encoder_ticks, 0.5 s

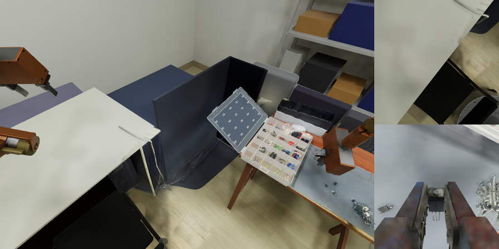R joints 123 -49 -87 -92 45 103 -57, 580 -561 77, 18 -6 -98, 94 -29 19, 9. L joints 12 69 -86 -110 -48 148 -47, 607 456 407, 34 -2 -94, -1 -100 2, 84. Base. Camera 163 -3 728, 70 1 -72, 1 -100 0
3442,1495,1062,996,2561,3225,1403,9,2187,2830,1074,794,1507,3726,1509,84,0,0,2048

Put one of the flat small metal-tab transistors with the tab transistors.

3648,1260,1150,1138,2263,3366,1445,7,2187,2830,1075,794,1507,3727,1509,84,0,0,2048
